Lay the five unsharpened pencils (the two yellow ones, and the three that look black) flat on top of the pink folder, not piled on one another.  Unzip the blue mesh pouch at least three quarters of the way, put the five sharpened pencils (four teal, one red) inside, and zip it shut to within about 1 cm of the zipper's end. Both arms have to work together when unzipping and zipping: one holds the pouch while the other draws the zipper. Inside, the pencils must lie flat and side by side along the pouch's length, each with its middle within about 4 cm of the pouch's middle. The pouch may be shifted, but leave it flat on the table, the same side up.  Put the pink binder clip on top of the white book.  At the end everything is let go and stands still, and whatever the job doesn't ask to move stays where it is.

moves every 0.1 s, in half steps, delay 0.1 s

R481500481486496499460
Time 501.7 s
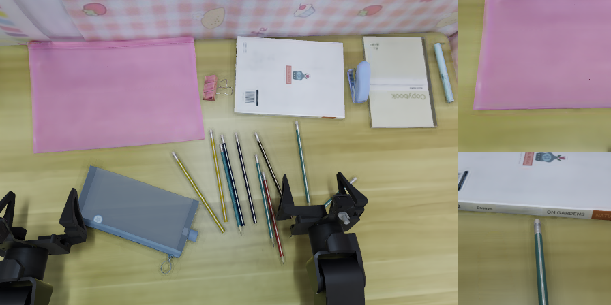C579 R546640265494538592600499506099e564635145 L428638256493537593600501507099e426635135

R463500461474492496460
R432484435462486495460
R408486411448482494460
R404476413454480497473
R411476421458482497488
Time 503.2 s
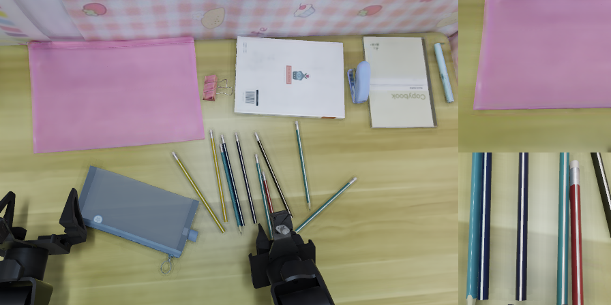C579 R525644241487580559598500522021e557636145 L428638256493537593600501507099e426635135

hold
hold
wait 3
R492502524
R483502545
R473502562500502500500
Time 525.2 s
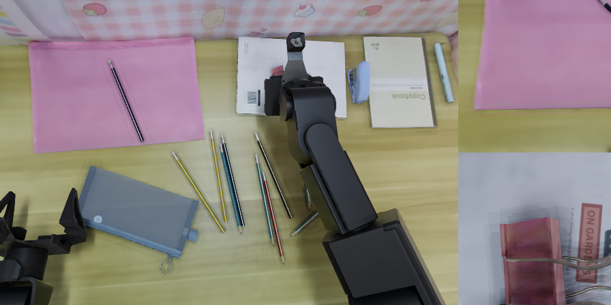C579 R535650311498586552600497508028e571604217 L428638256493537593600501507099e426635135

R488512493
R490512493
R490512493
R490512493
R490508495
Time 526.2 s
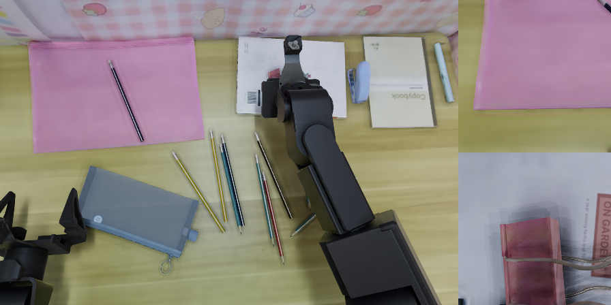C579 R534651310497586550600499508028e570605217 L428638256493537593600501507099e426635135

R500500500500500500516
R500500500500500500511
hold
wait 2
R498480498
R498462496
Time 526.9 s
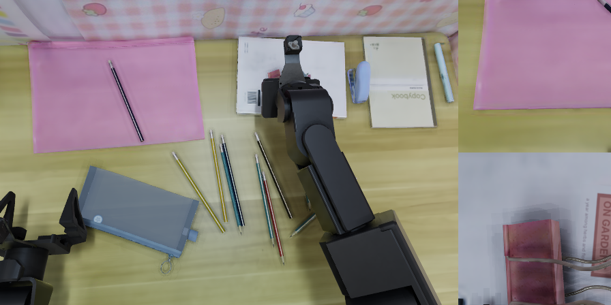C579 R534651309497587549600499508042e570605216 L428638256493537593600501507099e426635135

R482442469504498500495
R470434442506496498495
R458456411506490498492
R455478395504490498492
R448492384504488496492
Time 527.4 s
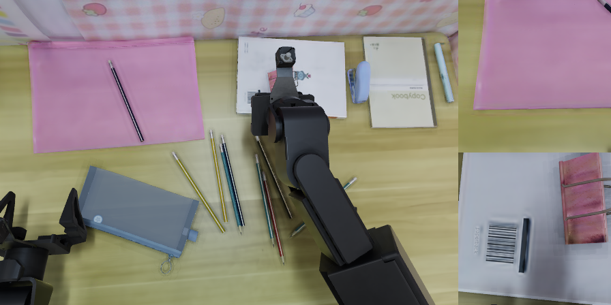C579 R526642296494588548600502508033e572610211 L428638256493537593600501507099e426635135

R444492384504488496492
R446492386504490498492
R446494388504488500492
R442506386502488500500
R444512388502490500500
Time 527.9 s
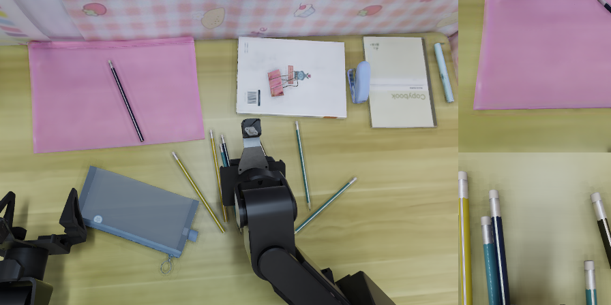C579 R514643268494588548599500513018e573619198 L428638256493537593600501507099e426635135

R450524414502492500500e492520469
R458532437502492502500e494514477
R482534471502494498500
R495540486
R498528494
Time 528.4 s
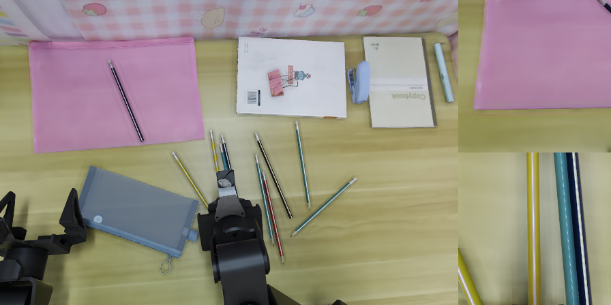C579 R506649253492586550599500516017e571624191 L428638256493537593600501507099e426635135

R499516492
R498502496
R496502496
R496502496
R496502496
R498500498
hold
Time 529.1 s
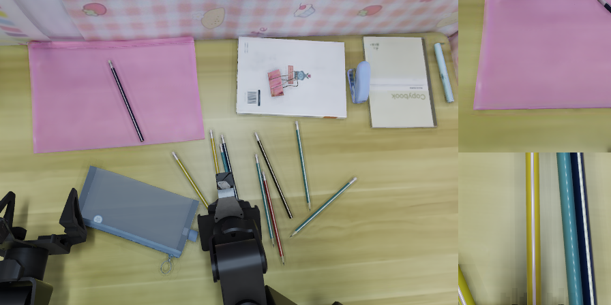C579 R506652252492587549599500516017e571625189 L428638256493537593600501507099e426635135

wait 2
R500508500
R498516500500498500500
R500524496
R502526496
R502518498
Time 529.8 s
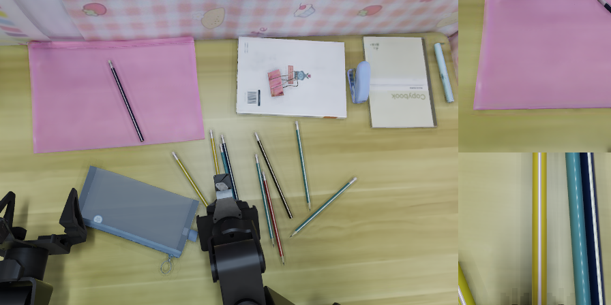C579 R505654252491586550598500518017e571625189 L428638256493537593600501507099e426635135

R502510500
hold
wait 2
R500502500498500502495
R500502500498500500495
R502502500500502500494
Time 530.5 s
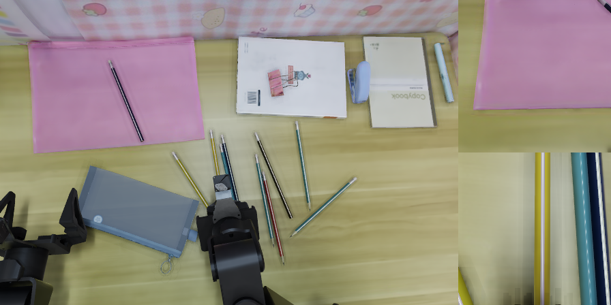C579 R505656252491587549598500518014e571625188 L428638256493537593600501507099e426635135

R504502502500502500495
R502502500500500500495
R500502498500500500495
R502502498500500500495
R502502498500500500495
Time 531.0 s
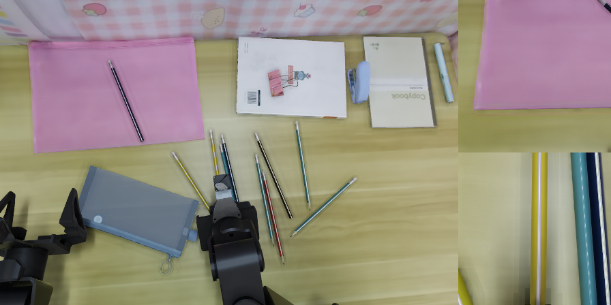C579 R505656252491587549598500518006e571625188 L428638256493537593600501507099e426635135

R500502498498500500506
R500480498
R500458498
R484424523504496500500
R467396548510492503500
R432412587514486503500
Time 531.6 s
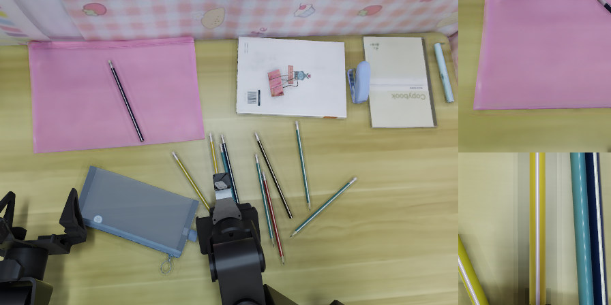C579 R505651252492590543598500518006e569623192 L428638256493537593600501507099e426635135

R402448603510478505500e435456596
R400484605500480500500e425450595
R418488612502484494500
R420490605502486498500
R425490599500488498500
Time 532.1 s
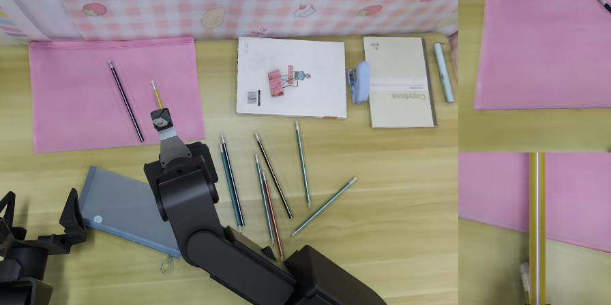C579 R481641275481587546593501537006e554613213 L428638256493537593600501507099e426635135

R440498586500494498500
R452500581
R470522552
R483536535
R499542520
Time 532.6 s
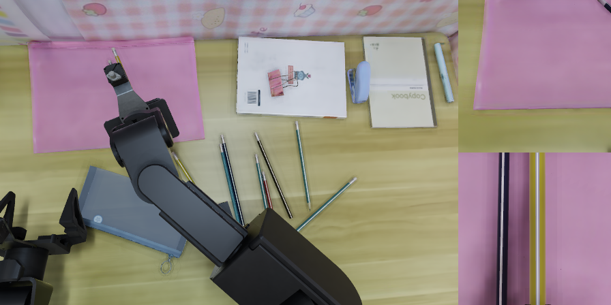C579 R466645292479587545591500542006e538603222 L428638256493537593600501507099e426635135

R505540510
R502526506e498492506
R498522502e498492506
R502506506
R501494508
